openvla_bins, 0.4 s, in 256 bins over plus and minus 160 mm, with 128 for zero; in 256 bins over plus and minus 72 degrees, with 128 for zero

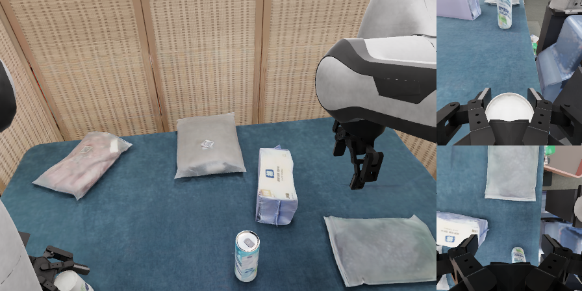R 254 45 626, 4 75 66, 8 66 -75, 85. L -307 305 701, 83 35 43, 11 66 -75, 51. Camera 771, -3 -75 -66

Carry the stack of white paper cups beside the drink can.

128 128 128 128 128 128 255 128 128 128 128 128 128 153
